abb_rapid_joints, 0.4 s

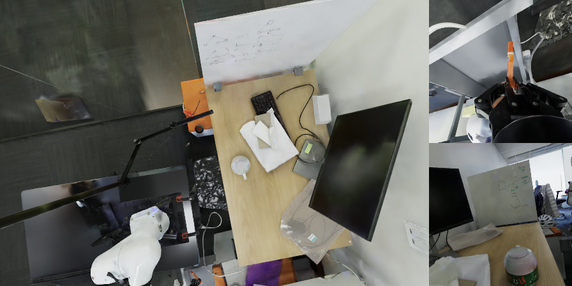R joints -81 81 -5 -81 82 146 -136, 113 -574 -180, 50 -9 -86, 36 93 12, 15. Camera 401 348 1142, 0 4 -100, 99 -17 -1
MoveAbsJ [-80.8,81.2,-4.9,-81.3,82.0,145.8,-136.1], vmax, fine, tool0;
g_MoveTo 15.1;

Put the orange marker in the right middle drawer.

MoveAbsJ [-83.8,95.8,-2.5,-65.0,87.3,152.2,-135.7], vmax, fine, tool0;
g_MoveTo 0.0;
